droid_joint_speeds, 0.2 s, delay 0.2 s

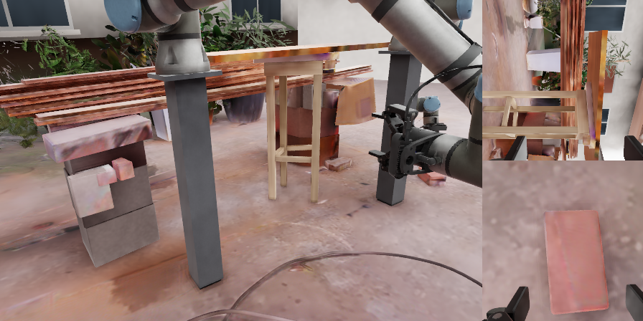R joints -148 -190 -90 -7 82 159, 53 -900 133, -28 20 -94, 58 81 0, 88. L joints 123 -172 -52 -135 131 91, -404 194 563, 99 -12 0, 0 0 100, 88. Camera -904 840 789, 82 -46 -35, -51 -86 -5

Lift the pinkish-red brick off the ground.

[0.02, -0.30, 0.27, 0.05, -0.04, -0.13, 0.00, 0.00, 0.00, 0.00, 0.00, 0.00, 0.00, 0.00]
